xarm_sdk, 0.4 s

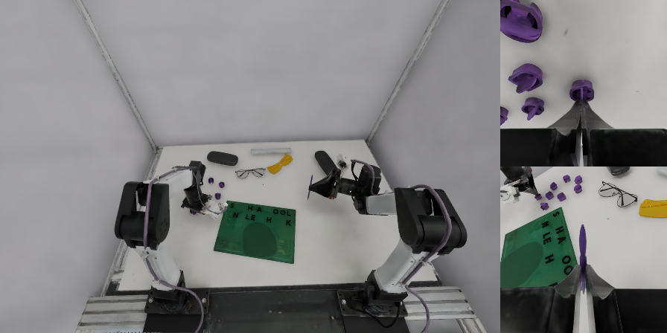R 365 -166 134, 37 92 -8, 86 -38 -33, 6. L 326 311 31, -2 0 -100, -93 37 2, 1. Camera -115 52 825, 64 3 -76, 1 -100 -3
right.set_servo_cartesian([364.8, -165.7, 134.1, -104.3, -70.1, -8.6])
right.set_gripper_position(59)
left.set_servo_cartesian([325.9, 310.7, 31.3, 179.1, -0.4, -111.6])
left.set_gripper_position(9)

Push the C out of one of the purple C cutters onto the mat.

right.set_servo_cartesian([364.7, -165.7, 133.9, -104.3, -69.9, -8.6])
right.set_gripper_position(0)
left.set_servo_cartesian([329.0, 310.3, 47.8, 180.2, -0.1, -74.7])
left.set_gripper_position(0)
